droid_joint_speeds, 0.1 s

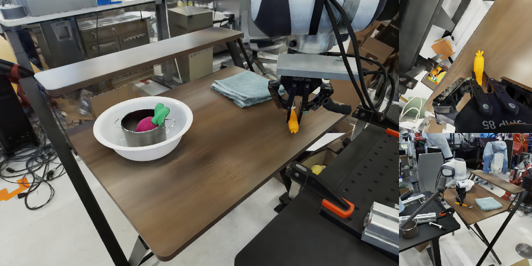R joints 27 35 -24 -136 51 165 11, 466 -45 32, 1 -2 -100, 81 59 0, 19. Camera 206 452 368, 63 -51 -58, -65 -76 -3

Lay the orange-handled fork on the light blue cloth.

[-0.06, 0.19, -0.21, 0.57, -0.34, -0.46, 0.24, 1.00]
